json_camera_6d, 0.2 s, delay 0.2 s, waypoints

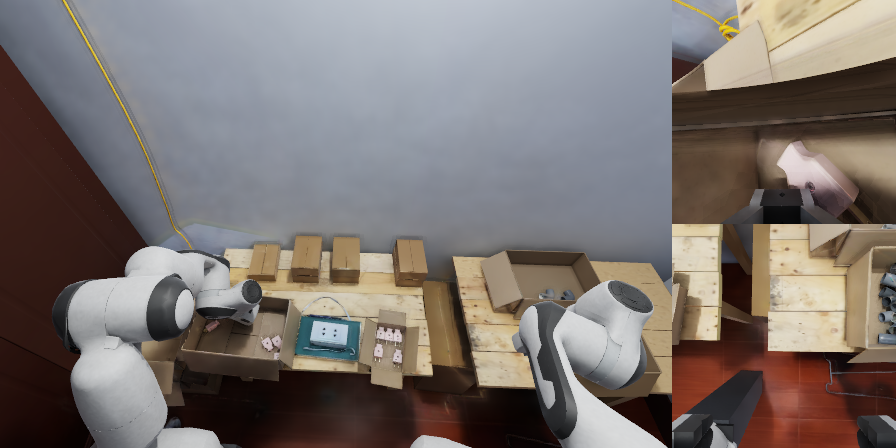R 501 303 799, -2 64 77, 100 3 0, 78. L -403 306 1174, -57 39 72, 79 50 36, 0. Camera 1140, 0 -64 -77
{"right": {"position": [0.501, 0.303, 0.799], "rotation": [0.028, -0.770, 0.638, 0.999, 0.035, -0.002], "gripper": 0.078}, "left": {"position": [-0.403, 0.306, 1.174], "rotation": [0.221, -0.770, 0.598, 0.788, 0.502, 0.356], "gripper": 0.000}}

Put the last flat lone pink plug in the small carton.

{"right": {"position": [0.501, 0.303, 0.798], "rotation": [0.028, -0.771, 0.636, 0.999, 0.034, -0.004], "gripper": 0.078}, "left": {"position": [-0.373, 0.340, 1.153], "rotation": [-0.039, -0.769, 0.638, 0.857, 0.303, 0.418], "gripper": 0.000}}
